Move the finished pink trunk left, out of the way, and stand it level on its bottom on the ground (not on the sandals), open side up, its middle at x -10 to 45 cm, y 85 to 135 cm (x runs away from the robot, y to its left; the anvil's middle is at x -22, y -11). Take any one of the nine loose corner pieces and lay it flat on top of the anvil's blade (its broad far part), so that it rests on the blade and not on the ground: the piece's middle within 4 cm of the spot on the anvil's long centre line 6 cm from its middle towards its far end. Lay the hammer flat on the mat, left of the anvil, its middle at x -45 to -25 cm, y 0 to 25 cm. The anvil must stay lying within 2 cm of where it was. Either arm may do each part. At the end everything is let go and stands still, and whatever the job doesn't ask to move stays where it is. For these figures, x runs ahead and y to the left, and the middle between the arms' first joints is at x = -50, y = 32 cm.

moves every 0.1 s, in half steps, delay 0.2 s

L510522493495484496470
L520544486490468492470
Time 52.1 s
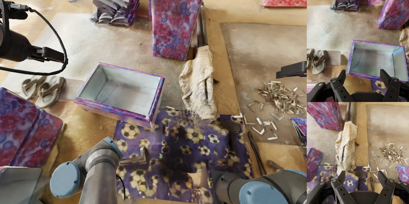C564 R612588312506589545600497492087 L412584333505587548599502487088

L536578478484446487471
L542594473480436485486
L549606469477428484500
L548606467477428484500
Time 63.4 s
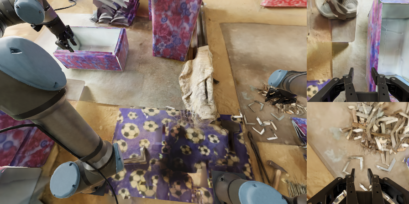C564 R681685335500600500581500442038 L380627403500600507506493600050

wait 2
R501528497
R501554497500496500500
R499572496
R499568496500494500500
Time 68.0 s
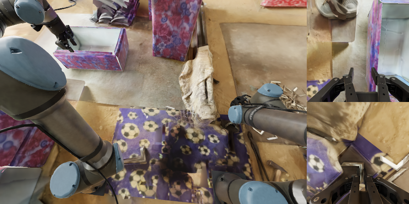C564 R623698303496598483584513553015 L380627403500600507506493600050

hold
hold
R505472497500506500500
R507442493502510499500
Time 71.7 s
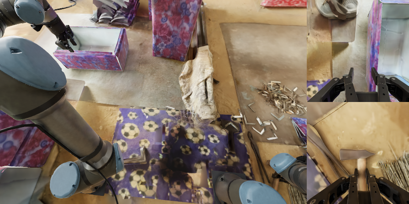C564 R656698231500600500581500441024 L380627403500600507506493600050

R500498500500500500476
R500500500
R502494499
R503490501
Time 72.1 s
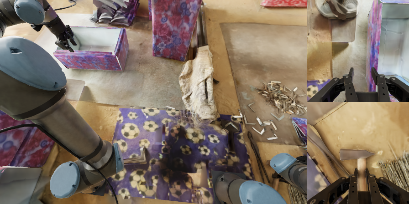C564 R656698231500600500581500441024 L380627403500600507506493600050

R506476501
R507468503
R499440516
R486422529502496499490
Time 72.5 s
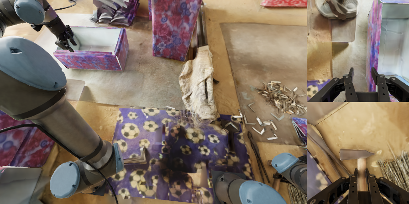C564 R656696231499600499581500441024 L380627403500600507506493600050

R462428565502468499490
R446452591502440499490
R431476611500422500490
R429486608500422500490
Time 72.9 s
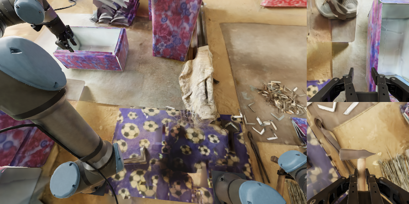C564 R653684239500600500587500450024 L380627403500600507506493600050

R421492604498422501490
R414492596500422500490
R397494586500430500490
R385494580500440500490
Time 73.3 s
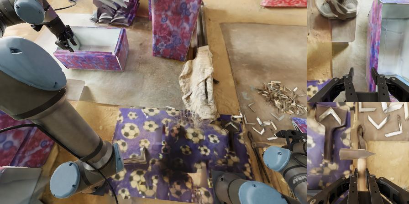C564 R639682258500600500600500498024 L380627403500600507506493600050

R372498565500446500490
R365498555500448500490
R358500540500448500490
R356500534500450500490
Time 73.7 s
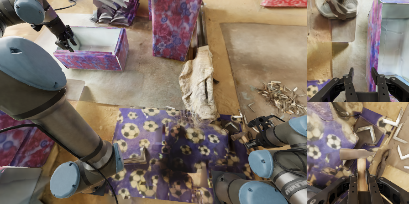C564 R618681272500600500593500536024 L380627403500600507506493600050

R355502525500450500490
R355504523500452500490
R354506514500458500490
R352504511500462500490
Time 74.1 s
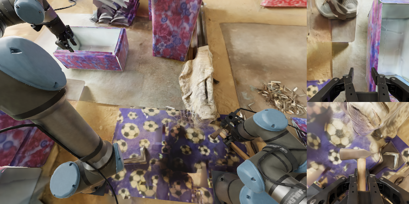C564 R592681278500600500577500563024 L380627403500600507506493600050

R352504501500464500490
R351504496500464500490
R352506491500464500490
R351506492500464500490
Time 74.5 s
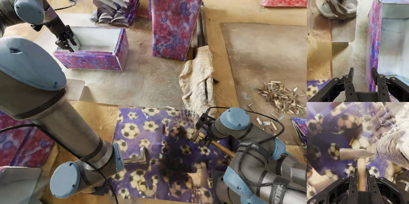C564 R566682280500600500559500580024 L380627403500600507506493600050

R378532492500474500490
R403556494500484500490
R448568495500494500490
R471560496
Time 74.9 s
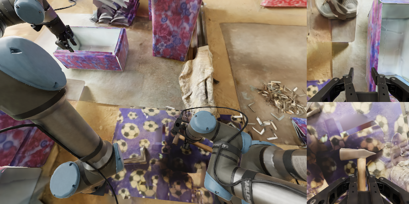C564 R541685278500600500543500590024 L380627403500600507506493600050

R492544498
R497536499
R500518500
R500508500
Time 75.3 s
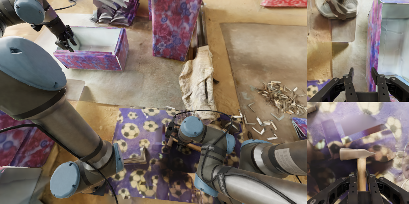C564 R535696278500600500541500591024 L380627403500600507506493600050

hold
hold
R502500499500500500526
R502500499500500500526
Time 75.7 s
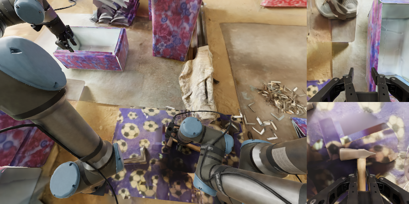C564 R535697278500600500541500591024 L380627403500600507506493600050

R502500499500500500526
R500500500500500500520
R500472500500500500507
R500446500
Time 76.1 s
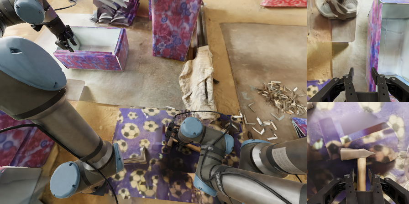C564 R536697278500600500541500591046 L380627403500600507506493600050

R496402501
R497384499
R496366501
R498366501
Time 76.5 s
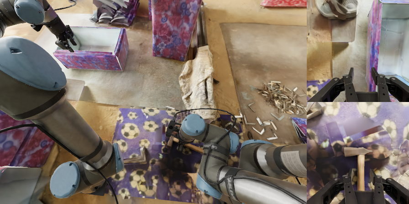C564 R536686278500600500541500591050 L380627403500600507506493600050

R498388501
R498410501
R500454500
R498478501
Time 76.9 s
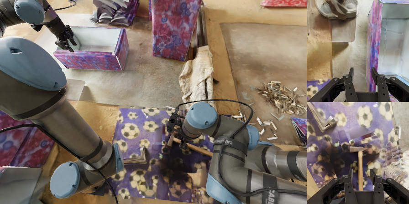C564 R536664278500600500541500591050 L380627403500600507506493600050

hold
hold
hold
hold
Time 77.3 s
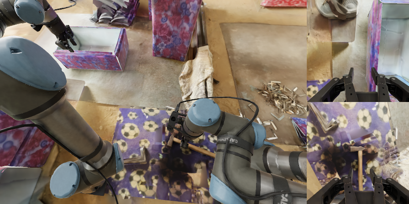C564 R536660278500600500541500591050 L380627403500600507506493600050

hold
hold
hold
hold
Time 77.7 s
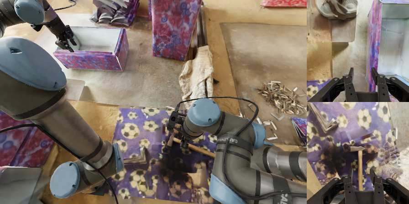C564 R536660278500600500541500591050 L380627403500600507506493600050

hold
hold
hold
hold
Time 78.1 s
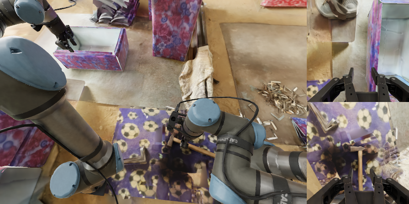C564 R536660278500600500541500591050 L380627403500600507506493600050

hold
hold
hold
hold
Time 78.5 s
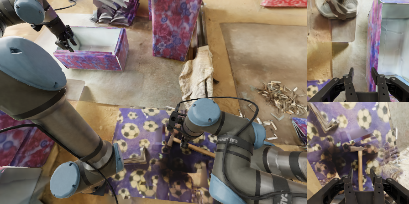C564 R535660278500600500541500591050 L380627403500600507506493600050

done
